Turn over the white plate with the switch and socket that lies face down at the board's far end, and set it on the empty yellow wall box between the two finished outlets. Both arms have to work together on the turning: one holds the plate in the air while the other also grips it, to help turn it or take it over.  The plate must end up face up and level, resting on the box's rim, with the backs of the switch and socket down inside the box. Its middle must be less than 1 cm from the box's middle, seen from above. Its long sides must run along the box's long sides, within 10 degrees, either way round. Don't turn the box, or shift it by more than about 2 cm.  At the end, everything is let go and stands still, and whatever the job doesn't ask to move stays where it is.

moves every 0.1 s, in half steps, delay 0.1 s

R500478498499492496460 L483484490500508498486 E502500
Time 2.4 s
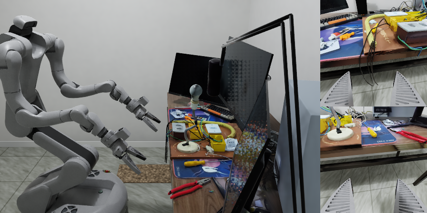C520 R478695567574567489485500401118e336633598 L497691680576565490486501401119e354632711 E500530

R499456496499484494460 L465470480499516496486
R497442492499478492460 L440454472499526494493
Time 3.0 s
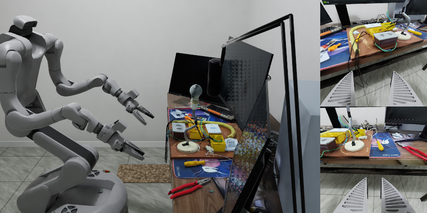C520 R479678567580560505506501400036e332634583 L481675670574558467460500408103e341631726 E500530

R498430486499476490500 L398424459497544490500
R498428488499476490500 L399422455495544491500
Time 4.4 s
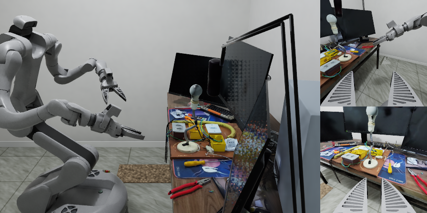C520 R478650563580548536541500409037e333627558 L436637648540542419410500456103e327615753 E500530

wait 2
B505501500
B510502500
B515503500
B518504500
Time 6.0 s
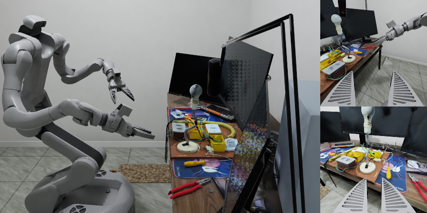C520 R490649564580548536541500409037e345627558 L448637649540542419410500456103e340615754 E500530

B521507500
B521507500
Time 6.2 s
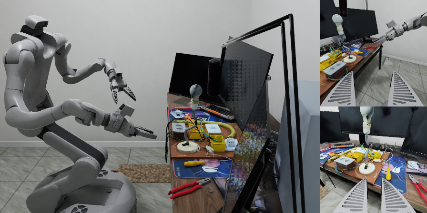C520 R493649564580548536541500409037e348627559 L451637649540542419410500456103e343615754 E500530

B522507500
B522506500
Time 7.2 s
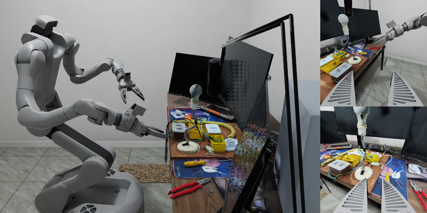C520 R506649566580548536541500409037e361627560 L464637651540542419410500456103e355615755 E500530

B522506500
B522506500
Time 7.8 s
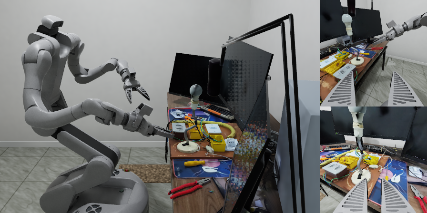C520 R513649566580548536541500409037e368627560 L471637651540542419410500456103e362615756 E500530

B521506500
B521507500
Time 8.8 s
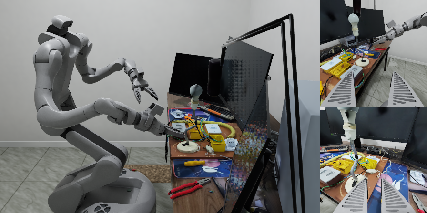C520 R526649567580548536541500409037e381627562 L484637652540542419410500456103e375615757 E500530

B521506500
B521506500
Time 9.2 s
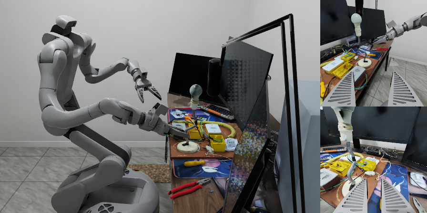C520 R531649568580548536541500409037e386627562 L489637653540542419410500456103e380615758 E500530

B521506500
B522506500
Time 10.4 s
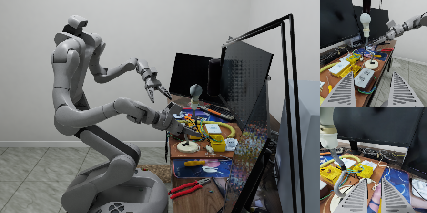C520 R546649569580548536541500409037e401627564 L504637654540542419410500456104e395615759 E500530

B522506500
B521506500
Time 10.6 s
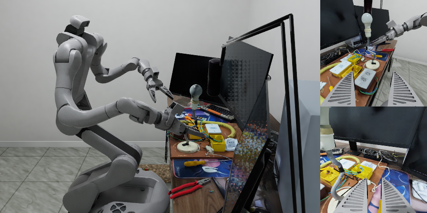C520 R549649570580548536541500409037e404627564 L507637655540542419410500456104e398615759 E500530

B521506500
B521506500
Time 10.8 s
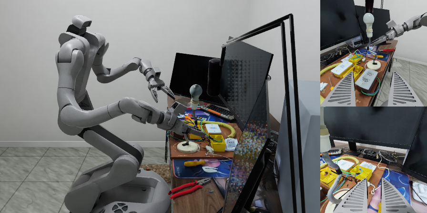C520 R551649570580548536541500409037e406627564 L509637655540542419410500456104e400615760 E500530

B521506500
B521506500
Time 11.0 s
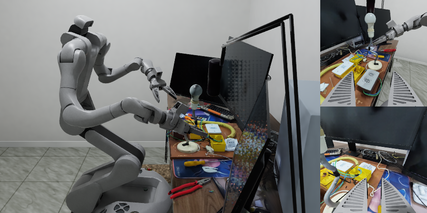C520 R553649570580548536541500409037e408627564 L511637655540542419410500456104e403615760 E500530

B521506500
B522506500
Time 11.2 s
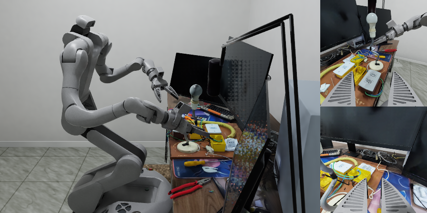C520 R556649570580548536541500409037e411627565 L514637655540542419410500456104e405615760 E500530

B522506500
B517505500
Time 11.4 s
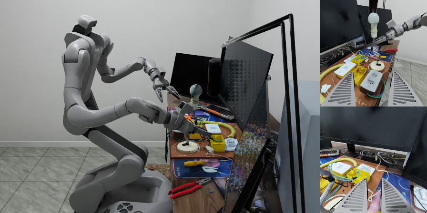C520 R559649570580548536541500409037e414627565 L517637656540542419410500456104e408615760 E500530

B512504500
B507503500
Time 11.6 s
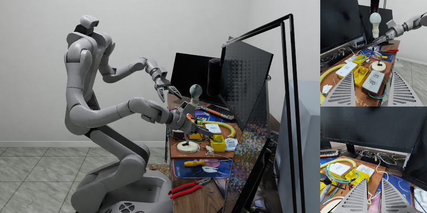C520 R561649571580548536541500409037e416627565 L519637656540542419410500456104e410615760 E500530

hold
hold
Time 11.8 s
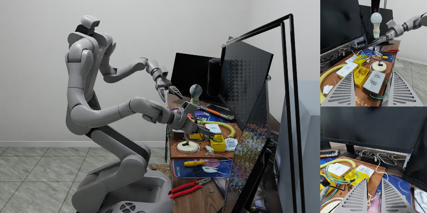C520 R562649571580548536541500409037e417627565 L519637656540542419410500456104e411615761 E500530

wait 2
R516510516500502502508
R531520534499504504508
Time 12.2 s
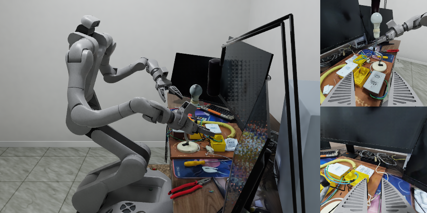C520 R563649572580548536541500409040e418627566 L520637656540542419410500456104e411615761 E500530

R550534556499506506505
R563538564499506508500
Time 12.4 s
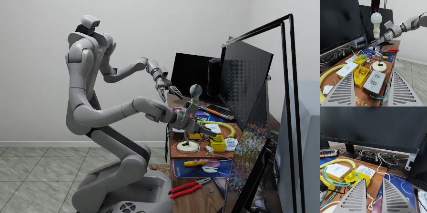C520 R567653577580550534539500408043e421627569 L520637656540542419410500456104e411615761 E500530

R572544571501506508500
R578544568501508506500
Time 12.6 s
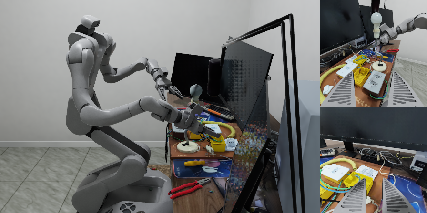C520 R572657583579552533538501408043e425628572 L520637656540542419410500456104e411615761 E500530

R573544563501506506500
R568540558
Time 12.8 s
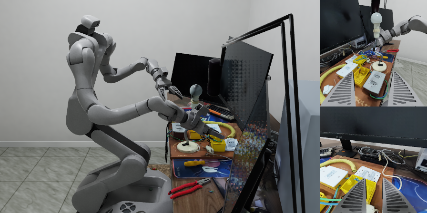C520 R580664591578554531536503407043e433627579 L520637656540542419410500456104e411615761 E500530

R555528537500502502500
R540522527
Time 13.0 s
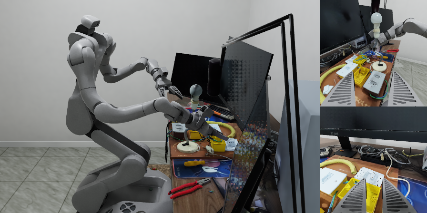C520 R586667595578555531535503406043e438626582 L520637656540542419410500456104e411615761 E500530

R522510513
R509502507
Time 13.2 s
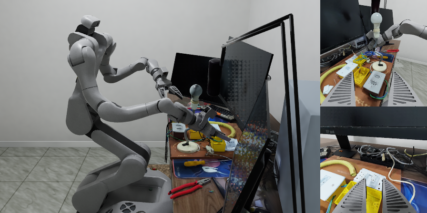C520 R588668596578555531535504406043e439625584 L520637656540542419410500456104e411615761 E500530

R504500501
hold
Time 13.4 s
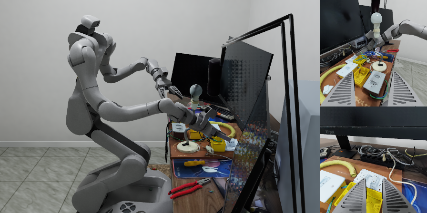C520 R588668596578555531535503406043e440625584 L520637656540542419410500456104e411615761 E500530

hold
hold
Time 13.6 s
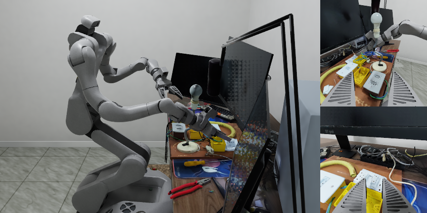C520 R589669596578555531535503406043e440625584 L520637656540542419410500456104e411615761 E500530

hold
R510508503500502500500
R521516505500504500500
R528518510500504500500
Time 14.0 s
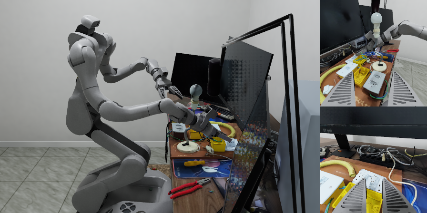C520 R590670597578555529533503406043e442624586 L520637656540542419410500456104e411615761 E500530

R528516510500504500500
R528518510
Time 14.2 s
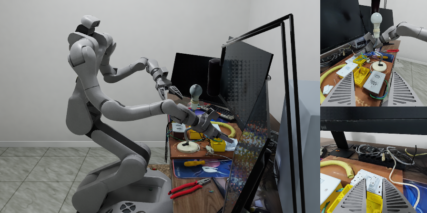C520 R593672598578555528532503405043e444623587 L520637656540542419410500456104e411615761 E500530

R526520511500502498500
R525520505
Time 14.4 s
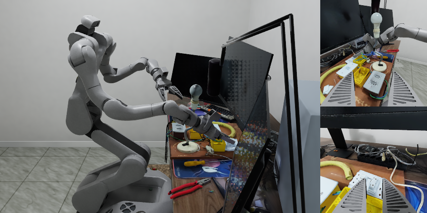C520 R595674598579555528531503405043e445622589 L520637656540542419410500456104e411615761 E500530

R523520503500502500500
R519514491500506500500
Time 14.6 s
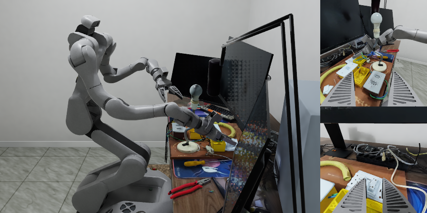C520 R598677598579555527531502405043e447621590 L520637656540542419410500456104e411615761 E500530

R516508486500508500500
R509504491500504500492
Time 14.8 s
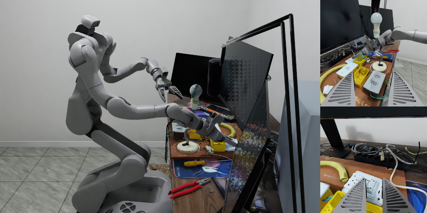C520 R599678598580555525528502404043e448620591 L520637656540542419410500456104e411615761 E500530

R505498493500502500492
R501498496500500500484
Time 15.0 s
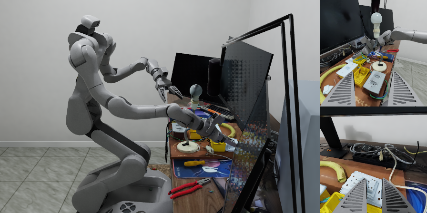C520 R600678597580555524528502404038e449620591 L520637656540542419410500456104e411615761 E500530

R499498496500500500484
R499500496500500500484
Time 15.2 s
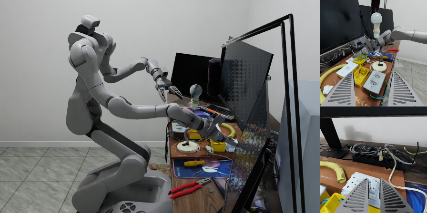C520 R600678597580555524528502404028e449620591 L520637656540542419410500456104e411615761 E500530

R499502496500500500485
R500500498502500500492
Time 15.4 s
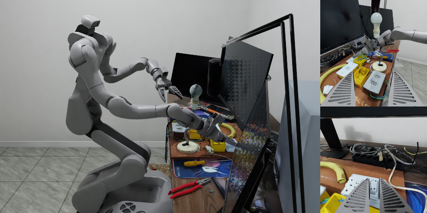C520 R600678597580555524528502404025e449620591 L520637656540542419410500456104e411615761 E500530

R498502498502500502492
R498502498500500502492
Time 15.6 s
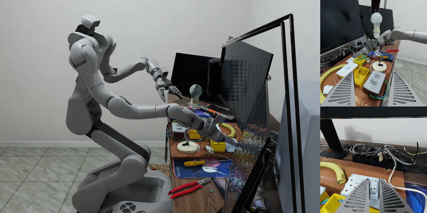C520 R600678597580555525528502404024e449620591 L520637656540542419410500456104e411615761 E500530

hold
hold
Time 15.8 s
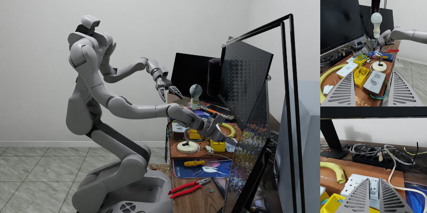C520 R600678597580555525528502404024e449620591 L520637656540542419410500456104e411615761 E500530

hold
R508502501
R518502500
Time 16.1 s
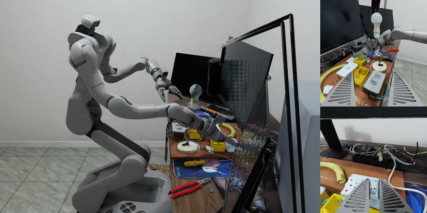C520 R601678597580555524528502404024e450619591 L520637656540542419410500456104e411615761 E500530

R518486500501500496490
R512472502503500490486
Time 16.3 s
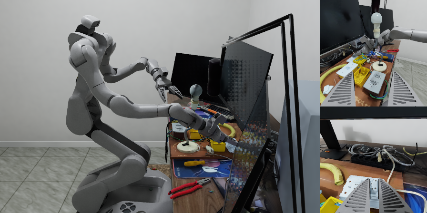C520 R602677596580555524528502404021e451618591 L520637656540542419410500456104e411615761 E500530

R510454503504500485487
R506446499504500485492
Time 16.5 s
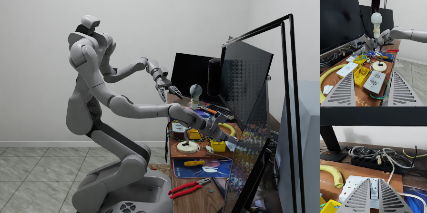C520 R603675596582552525528502404021e451619591 L520637656540542419410500456104e411615761 E500530

R501438492504500487492
R496434488504500487492
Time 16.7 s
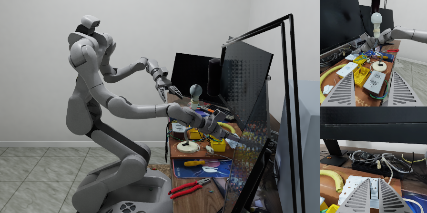C520 R604669596584548526528502404021e449620590 L520637656540542419410500456104e411615761 E500530

R478442473509500489490
R465450460513500490490
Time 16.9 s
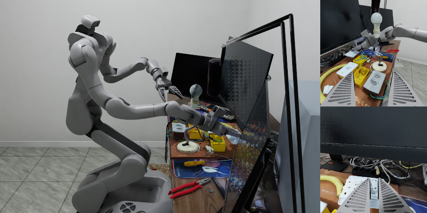C520 R603660594586542527528504404021e446622588 L520637656540542419410500456104e411615761 E500530

R448466444515502494490
R440474439518500496490
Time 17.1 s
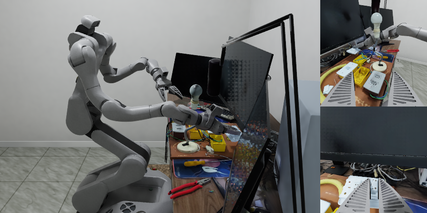C520 R599656590587539528528507404021e443623586 L520637656540542419410500456104e411615761 E500530

R431482432522500497490
R426484427524502497490
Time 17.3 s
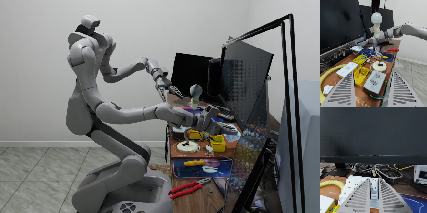C520 R593653583588536531528514405021e438625583 L520637656540542419410500456104e411615761 E500530

R413486433530504498490
R403486440536506499490
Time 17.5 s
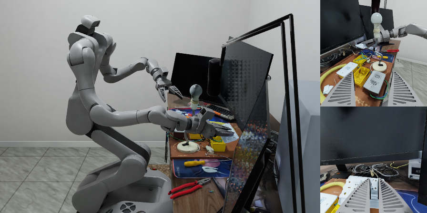C520 R584650574589530534527525407021e431628579 L520637656540542419410500456104e411615761 E500530

R399490455538510499490
R397492467540512499490
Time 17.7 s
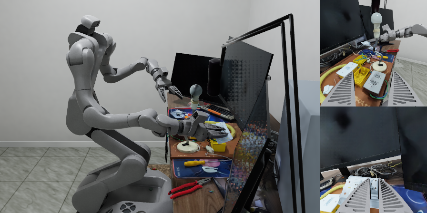C520 R577648569590526534525534409021e426629579 L520637656540542419410500456104e411615761 E500530

R397494483544512500490
R399494487544514500490
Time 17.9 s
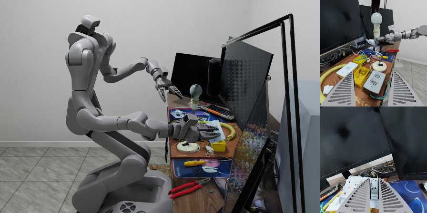C520 R567645565592520534521547414021e419632581 L520637656540542419410500456104e411615761 E500530

R403494497544514498490
R405494498544514498490
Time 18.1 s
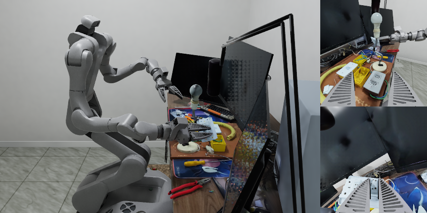C520 R557643563594514532518560422021e412634586 L520637656540542419410500456104e411615761 E500530

R410496506544512500490
R415494513544510500490
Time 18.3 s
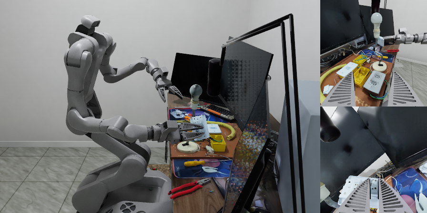C520 R548642563595508529515571431021e407635592 L520637656540542419410500456104e411615761 E500530

R425496526547506502490
R432496533547502504490
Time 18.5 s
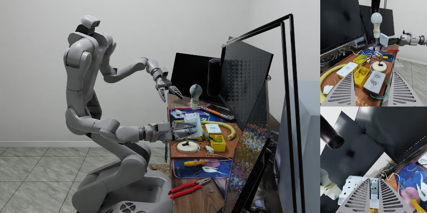C520 R540640564596504528513581443021e403635598 L520637656540542419410500456104e411615761 E500530

R441496542545498506490
R445496545545496506490
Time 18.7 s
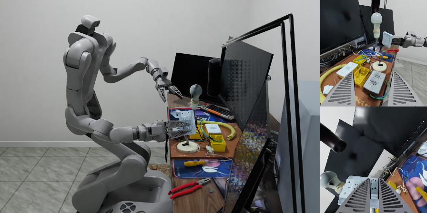C520 R532639568596500528512591460020e401635604 L520637656540542419410500456104e411615761 E500530

R450496553545494506490e473496526
R455496556545492508490e471496522
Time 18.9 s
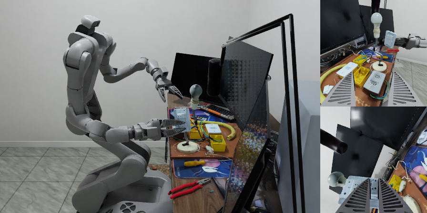C520 R528638572596497529512595472020e400635606 L520637656540542419410500456104e411615761 E500530

R457508558542490513490 L494494485495504505500
R459504560542488513490 L488488471487508508500
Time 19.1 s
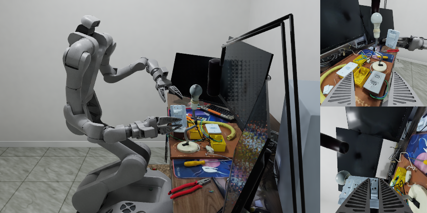C520 R523637579594496533508599491020e398634609 L519636655539542418410499457104e412615760 E500530

R466498565544488512490 L485486462483512510500
R470500564542488513490e451494512 L485482460481512511500
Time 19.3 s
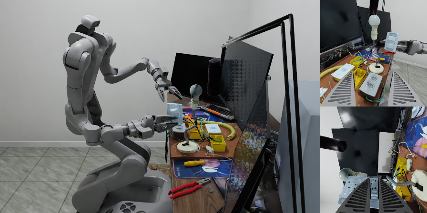C520 R520636583593494535506600503020e397634611 L518635652535539415409495460104e413616760 E500530

R471508568541486517490e419492498 L485478460481512513500
R467518559539486521490 L484480458483512512500
